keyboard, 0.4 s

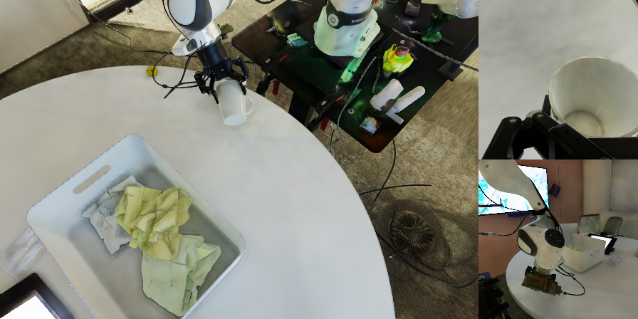R -23 703 556, 38 82 -42, 92 -37 9, 80. Camera 773, 0 89 45, 100 0 0

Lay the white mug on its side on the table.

> a2 f12 w4 q1 x40
